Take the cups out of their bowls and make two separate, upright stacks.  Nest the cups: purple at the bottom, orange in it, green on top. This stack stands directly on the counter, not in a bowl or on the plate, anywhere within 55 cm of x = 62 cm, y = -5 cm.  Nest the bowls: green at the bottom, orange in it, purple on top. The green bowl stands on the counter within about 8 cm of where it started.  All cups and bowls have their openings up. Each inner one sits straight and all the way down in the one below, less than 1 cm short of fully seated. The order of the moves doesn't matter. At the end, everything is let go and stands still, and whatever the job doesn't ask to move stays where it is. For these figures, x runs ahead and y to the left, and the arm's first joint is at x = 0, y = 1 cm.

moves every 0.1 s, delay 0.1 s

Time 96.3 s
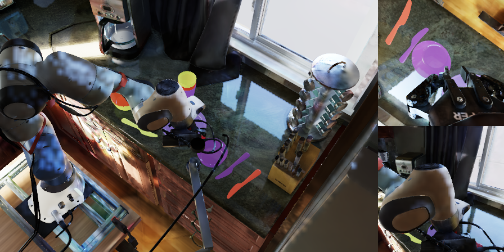C557 R506800428525597499404525510032e395675402

R502501498
hold
hold
hold
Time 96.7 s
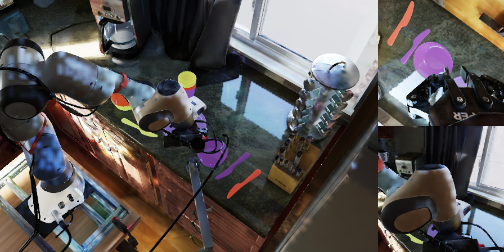C557 R507801427525597497404525509032e396675403

hold
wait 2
R501505500
R504510501
R506520501
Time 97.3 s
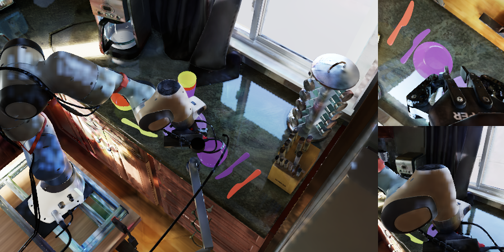C557 R507801427525597497404525509032e396675403

R509528501
R510529500
R510527500
R508518501
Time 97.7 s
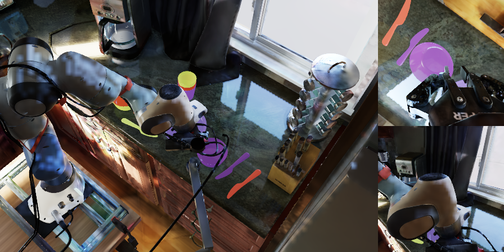C557 R508808427525597497404525508032e401676406

R506509501
R504503501502501500467
R503500501502501500467
R502499501502501499471
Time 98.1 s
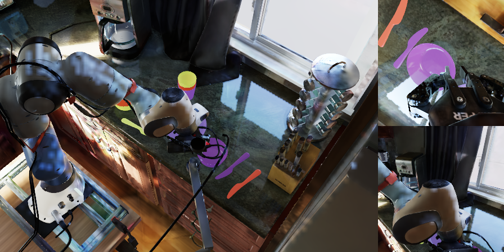C557 R509811427525597496404525509025e405677408

R501500501502500500480
R501500501501500500489
hold
R499493501
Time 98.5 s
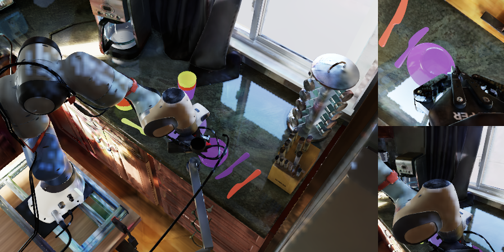C557 R510811427525597497404525509002e405677408

R498486501
R490467507
R480449513
R459442526
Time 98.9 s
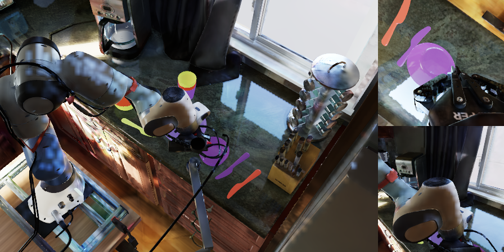C557 R510808428526597498404526509002e403677407

R441440536
R425453544
R415466545
R411480544
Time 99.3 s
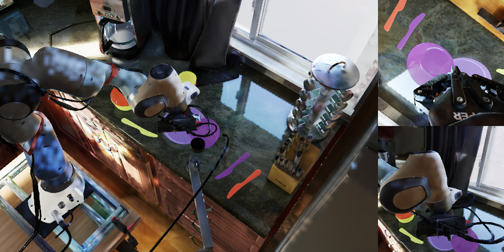C557 R498793441525597500403525508002e388674401

R412489541498503500498
R414493540498503499498
R417495539497503499498
R419495539498503499498
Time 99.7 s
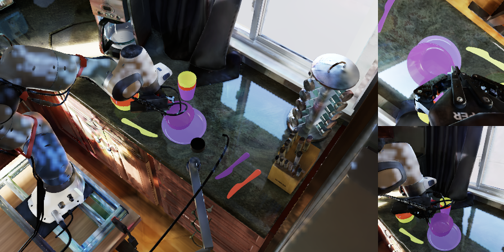C557 R474791458524597500403524507002e374674395

R420495539498504499498
R421496539498504499498
R422496539498504499498
R423496539498504499498
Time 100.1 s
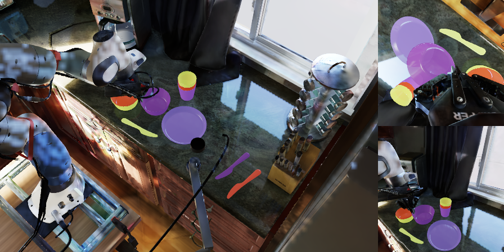C557 R450790475525597500403525506002e366675392

R425496539498504499498
R432498537498505499498
R439500535498505499498
R458506524497505500498
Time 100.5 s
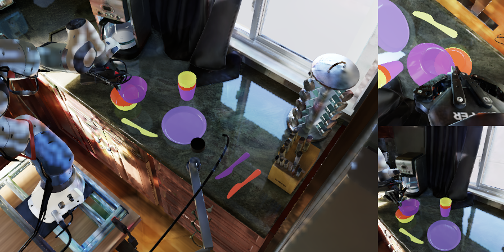C557 R427790489525597501403525506002e364676391

R474512514497505500498
R489511504497505501498
R497507499497504500498
R500502499498504500498
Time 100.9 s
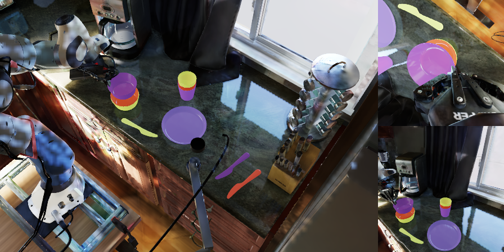C557 R418793494525597500403525507002e365675394

R501499498499504499498
R501498498499504499498
R501498497499503498498
R501498497498503498498
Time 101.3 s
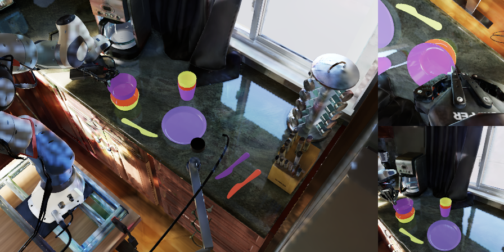C557 R418794495524597499403524508002e366675395

R501498497
R502498497
R502499498
R502500498
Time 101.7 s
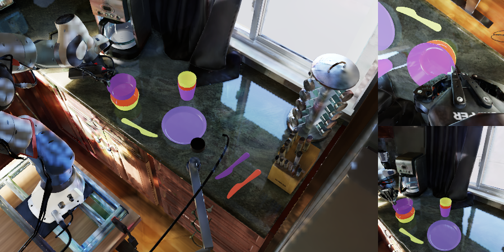C557 R417793494525597498404525510002e366675395

R502500499
hold
hold
hold
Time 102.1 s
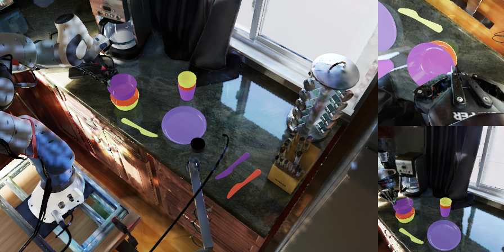C557 R418793494526597497404526510002e366675396

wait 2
R500506500
R500512501
R500523501
R500532502
R500533503
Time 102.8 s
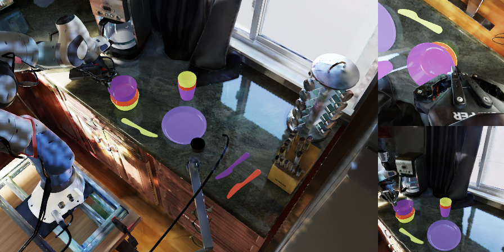C557 R418796493526596495404526509002e367675398

R499531503503499501498
R499521503503499501498
R499513502503499501498
R499507502503500500530
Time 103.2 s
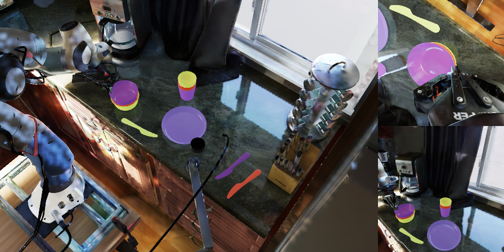C557 R418804494525597494404525509002e371674403

R500504502504500499530
R500503502504500499528
R500503502504499500519
R500496501503499500510
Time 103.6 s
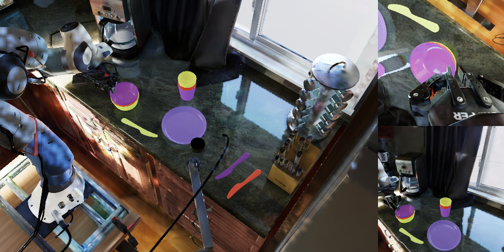C557 R418804494525597495404525509026e371674404

R499488501503499500500
R496468500
R492447500
R486431499502499501540
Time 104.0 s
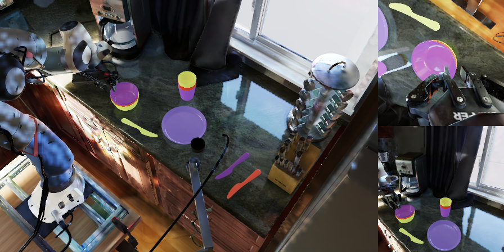C557 R418801495526597496404526510032e370674402

R481423498501498501540
R481436496501498501540
R482452495501498502540
R487474494501498503535
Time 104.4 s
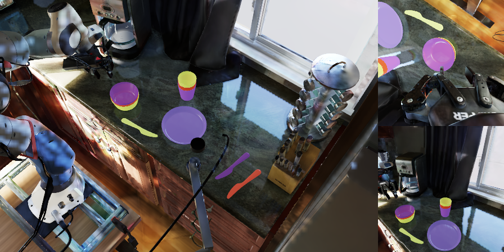C557 R415782496528596497405528511057e363676392

R491489494500498504526
R493497495500498504517
R493499496499498505509
R493499496499498505500
